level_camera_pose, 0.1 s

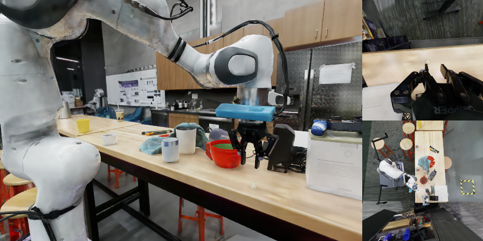R 194 208 486, -2 100 0, -72 -2 70, 38. Camera 288, -1 16 99, 100 4 0
R548552372498600500428498570038

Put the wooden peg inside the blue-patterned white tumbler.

R551553371500600500428500570037
